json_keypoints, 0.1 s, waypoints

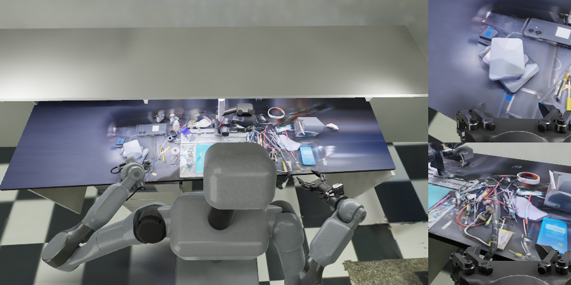R 296 -452 97, 75 31 -58, 39 -92 2, 89. L 357 409 86, 51 24 -82, 42 -91 0, 89. Camera -167 16 1283, 48 0 -87, -1 -100 0
{"right": {"points": [206.0, -489.6, 166.6, 274.8, -401.7, 96.2, 317.9, -502.3, 97.9]}, "left": {"points": [295.2, 380.0, 184.8, 379.8, 359.0, 85.8, 333.7, 458.2, 85.8]}}

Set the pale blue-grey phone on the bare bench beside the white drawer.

{"left": {"points": [296.1, 381.6, 183.9, 380.6, 360.8, 84.8, 334.4, 460.0, 84.9]}}
